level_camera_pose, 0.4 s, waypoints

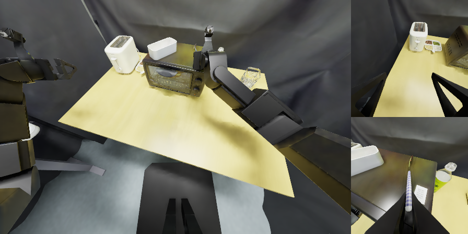R 119 278 485, -8 46 88, 100 0 9, 11. L -472 253 378, 1 50 87, 100 0 -1, 100. Base. Camera 500, 0 87 50, 100 0 0
R530569371492546588600500509011 L382563344501550587600500499100 B500500500

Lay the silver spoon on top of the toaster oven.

R529570371491546588600500509004 L382563344502550587600500498100
